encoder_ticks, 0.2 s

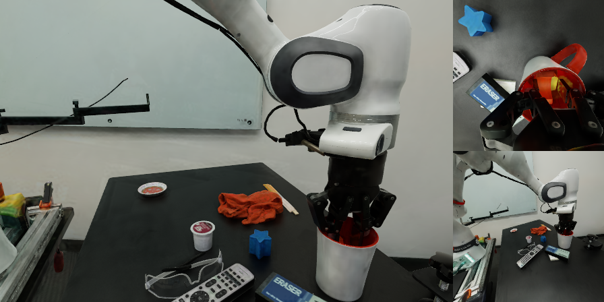R joints -6 34 -15 -103 9 136 77, 621 -214 82, 0 -1 -100, 98 -20 0, 38. Camera 322 -488 346, 31 91 -28, 95 -32 0
1984,2436,1880,877,2155,3599,2922,38

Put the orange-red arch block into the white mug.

1986,2424,1879,873,2151,3590,2925,38
